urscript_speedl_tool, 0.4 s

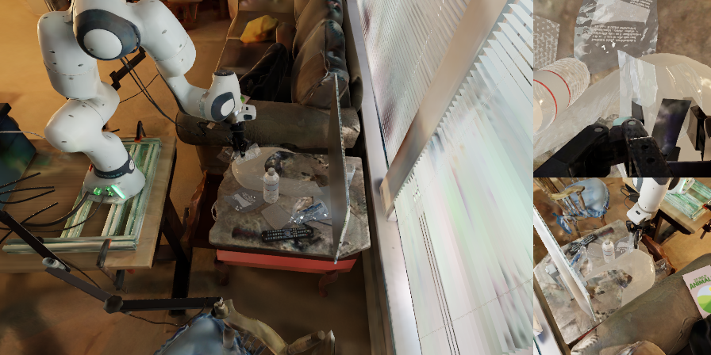R -110 902 849, 9 99 -13, -75 15 64, 34. Camera 1112, 0 78 63, 100 0 0

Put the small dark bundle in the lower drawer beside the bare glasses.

speedl(in_tool([0.096, 0.180, 0.074, -0.11, -0.01, -0.02]), a=5)
rq_move(254)
